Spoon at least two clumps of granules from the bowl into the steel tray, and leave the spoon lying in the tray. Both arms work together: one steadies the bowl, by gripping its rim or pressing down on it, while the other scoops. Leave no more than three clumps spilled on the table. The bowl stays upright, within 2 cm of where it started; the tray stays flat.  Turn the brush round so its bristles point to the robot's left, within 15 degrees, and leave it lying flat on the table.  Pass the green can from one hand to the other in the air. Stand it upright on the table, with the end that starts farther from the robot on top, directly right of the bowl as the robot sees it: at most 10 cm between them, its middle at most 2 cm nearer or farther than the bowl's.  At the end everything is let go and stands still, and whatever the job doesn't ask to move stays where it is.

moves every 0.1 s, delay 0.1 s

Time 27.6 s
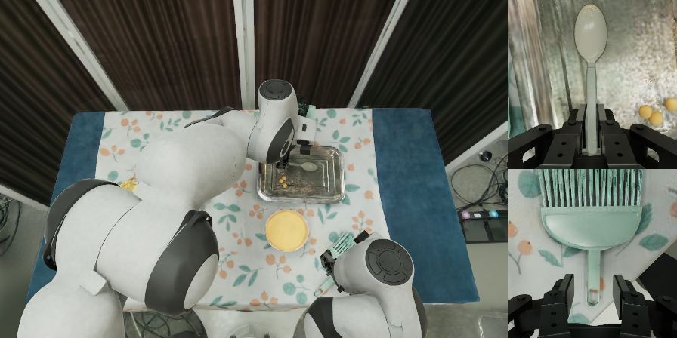C566 R549709265500600500566500425034e557561188 L522723351514599495482498402008e462599268

L506500496501500496492
L505500496501500496492
L505500496501500496492
L504500496501500497492
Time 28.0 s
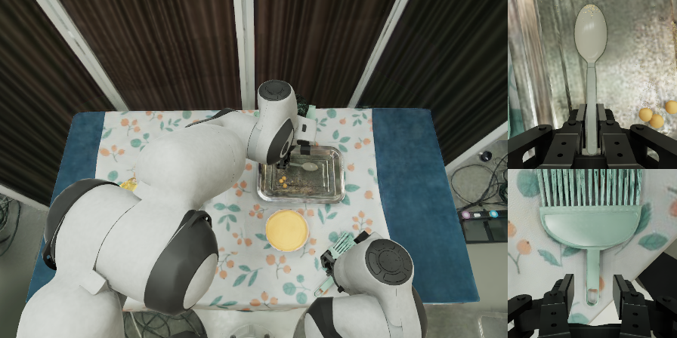C566 R549709265500600500566500425034e557561188 L523723351516599495482498402008e461599268

L502499497
L501498497
L500498497
L499498497
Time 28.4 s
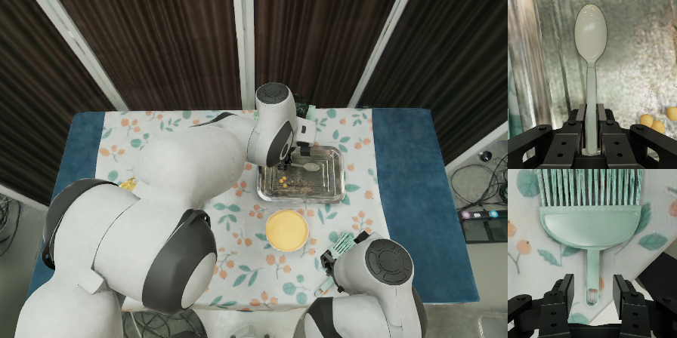C566 R549709265500600500566500425034e557561188 L524723351518598496482500402008e461598268

L499498497
L499498498
L499498499
L499498500
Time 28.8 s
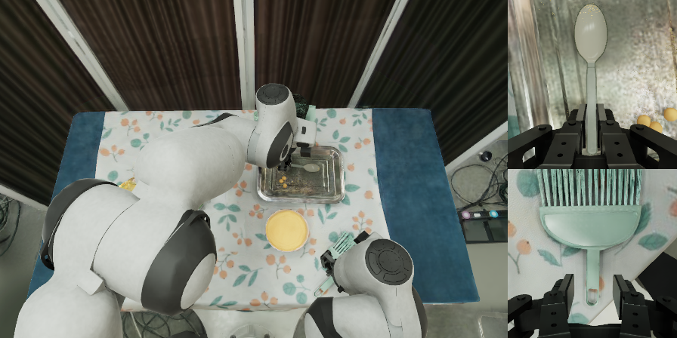C566 R549709265500600500566500425034e557561188 L524723350518598496482499402008e461598268

L499498500
L499498501
L499498501
hold
hold
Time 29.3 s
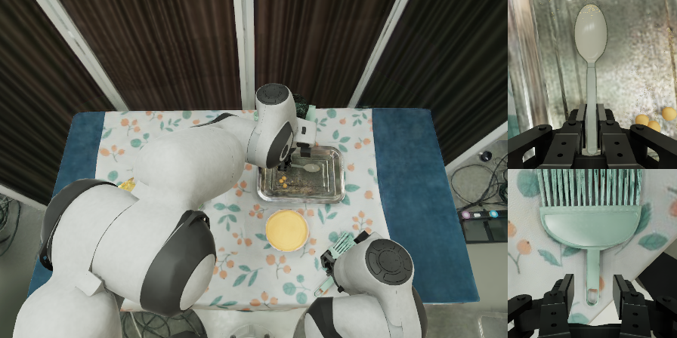C566 R549709265500600500566500425034e557561188 L524723350518598496482500402008e461598267

hold
hold
hold
R500503500 L499500500500500500517
R500506500 L500500500500500500517
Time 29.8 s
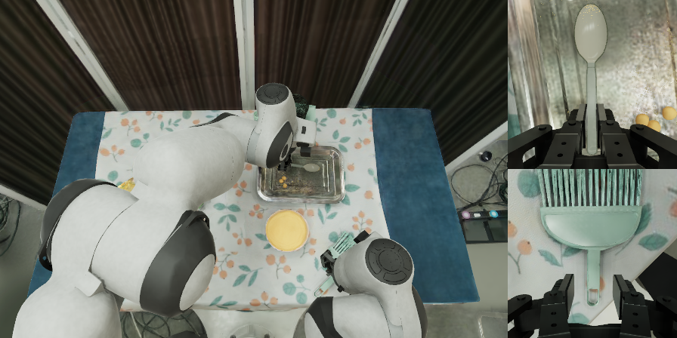C566 R549709265500600500566500425034e557561189 L523723350518598496482500402008e461598267

R500515500 L500500500500500500517
R500524500 L500500500500500500509
R500534501 L500497500
R500541502 L500493500
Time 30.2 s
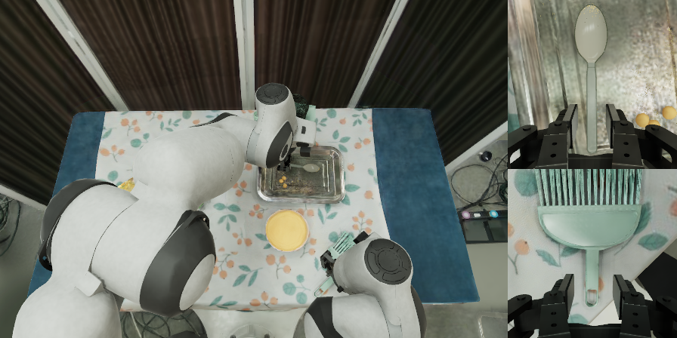C566 R549711265500600499566500425034e557562192 L523723350518598496482500402025e461597267

R500541502 L499484500
R499539502 L498475499500499501500
R499532504 L489468495499495501540
R499526505 L481463491498491502540
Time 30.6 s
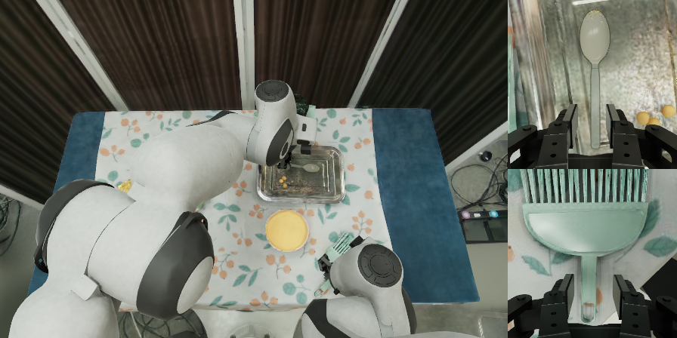C566 R549720264500600498566499425034e555563203 L523718351519598498483501402028e460594265

R498519506 L467464484498483504540
R498514506 L456466479497478505540
R498511505 L448469474497473505540
R498508505 L444472472496471505531
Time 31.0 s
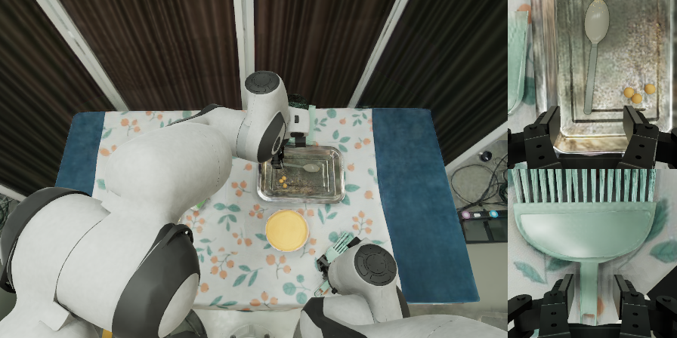C566 R549723264500600498566498425034e555565208 L511707348516599499503499400067e456585258

R499507504502501500466 L443477470497469505522
R499507504502501500466 L443482470497469505514
R499507504502501500469 L443490470498468505506
R499507502501501500478 L443495471498467505500
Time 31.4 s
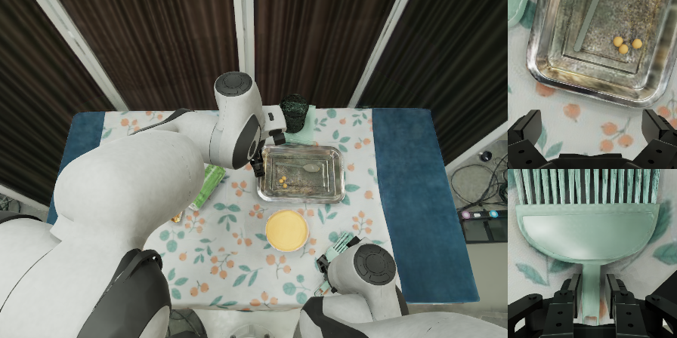C566 R549724265500600499566499425015e555565209 L495703342511599499529496404085e452577250

R499506501501501500484 L444500473499467505500
R499506500500501500484 L445501474500467506500
R499502500500500500484 L445502475500467506500
R500498500 L445501476500467506500
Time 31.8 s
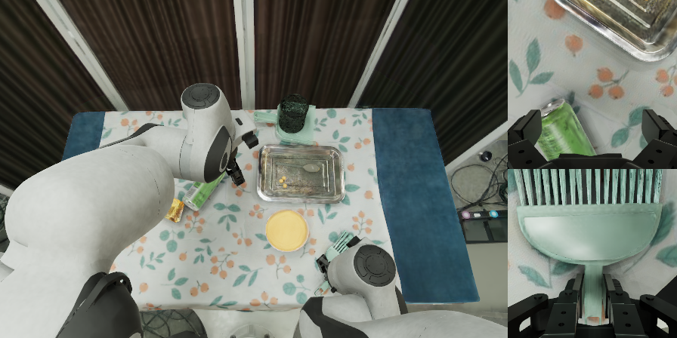C566 R549724265500600500566500425015e554565210 L475704333506600499562495422085e447571243

R505491501500492500490 L450500479500470506500
R510484502500485500490 L454499481501472506500
R520481504500471500490 L467498487502479505500
R530478505499461500490 L477498491502484504500
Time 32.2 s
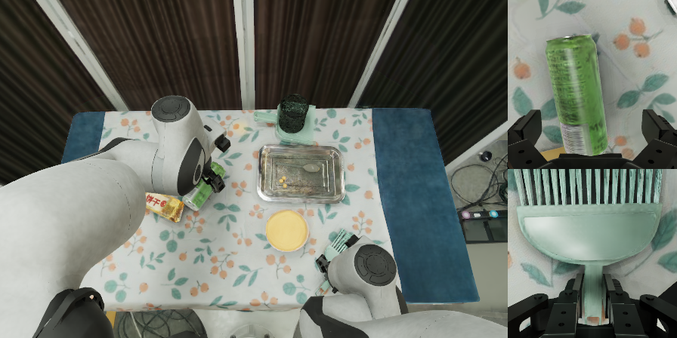C566 R551722267500600500578500438015e556565208 L461704327502600498580497440085e444569238

R538480506499453500490 L489498496502491503500
R542483506499448500490 L497498500502495503500
R540487505499445500490 L501498503502497503500
R537490504499443500490 L502498505502498502500
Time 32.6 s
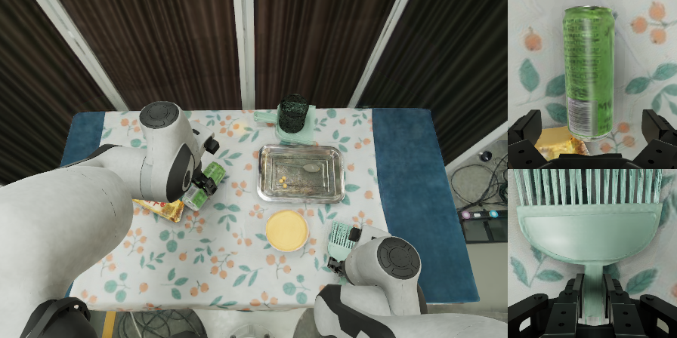C566 R561720270500600501598500478015e558564206 L458704325502600498583497445085e443568237

R529491503498442500490 L502498505502499502500
R523493502498442500490 L502498505502499502500
R515494500498442500490 L502498505
R509495499498443500490 L502499504
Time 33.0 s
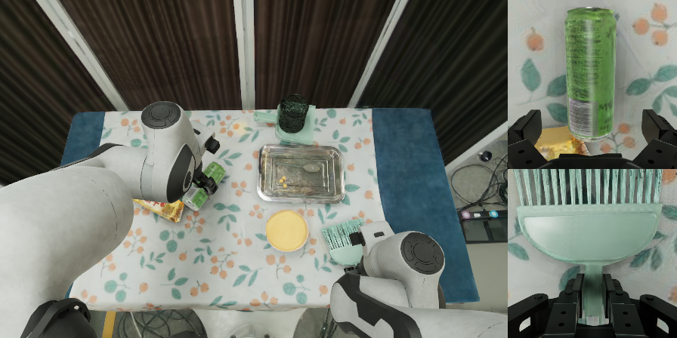C566 R568719271500600502593499536015e560564206 L459704326501600499584499446085e443568236

R505496497498443500490 L500499503
R503496497498443500490 L499500502
R502497496498443500490 L499500502
R502497496498443500490
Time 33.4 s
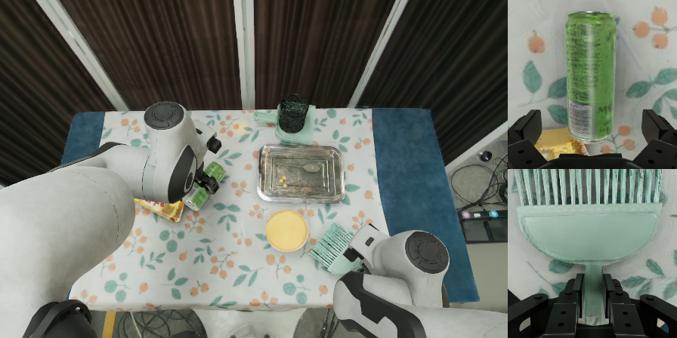C566 R569718272501600502552498586015e560564206 L459704326500600499584500446085e443568236

R502501496498449500490
R501505497498455500490
R501510497498469500490
R500515498498479500490
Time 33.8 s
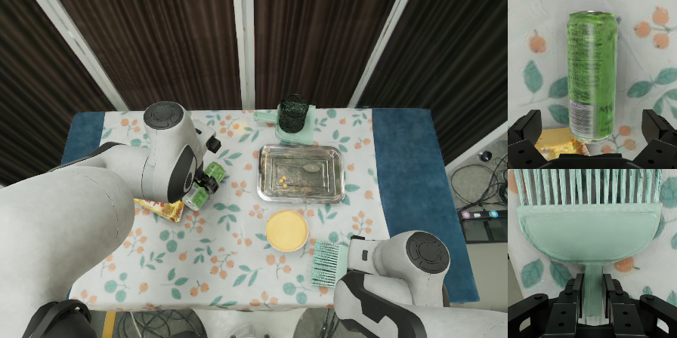C566 R569719271500600501514499599015e560565207 L459704326500600500584500446085e443568236

R501515500499489500490
R501514501500494500490
R501511502
R501507502
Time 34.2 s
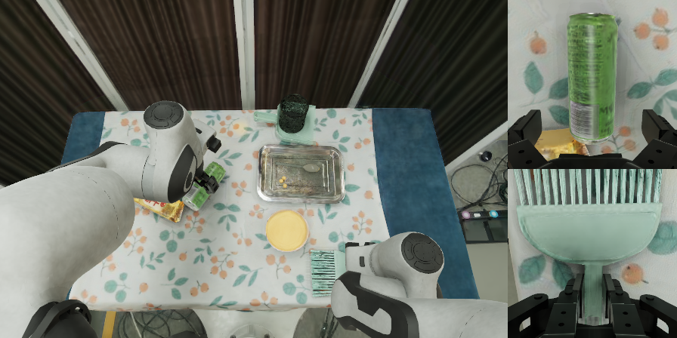C566 R569724270501600500505500600015e560566211 L459703327500600500584500446085e443568236

R501503502
R501502502
R501502502
R501502502
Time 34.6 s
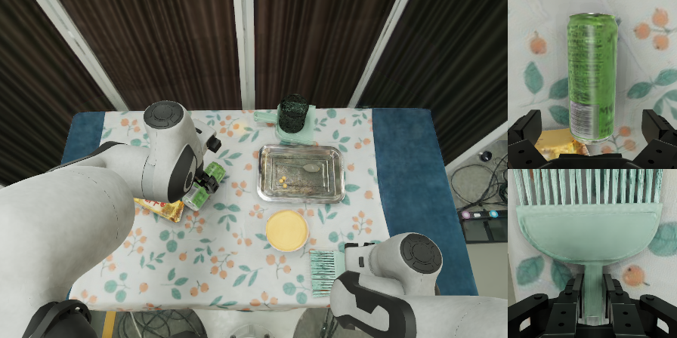C566 R569724270500600500505500600016e560566213 L459703327500600500584500446085e443568236

R501502501
R501502501
R501502501
R501502501
